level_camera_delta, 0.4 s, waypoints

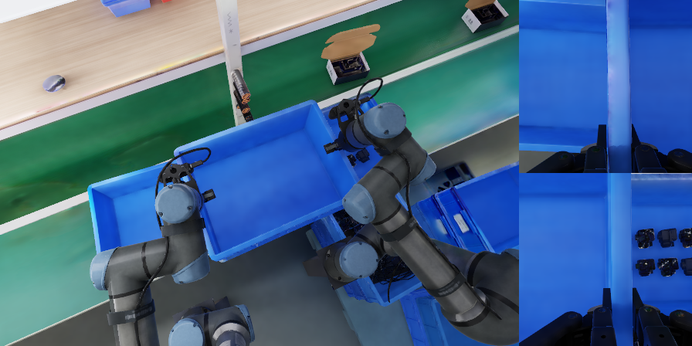R 239 860 376, -10 97 23, 92 0 40, 18. L -190 860 198, -9 97 23, 92 0 39, 18. Camera 1270, 0 95 32, 100 0 0

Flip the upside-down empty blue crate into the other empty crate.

R354502438500500500483 L353502437500500500483
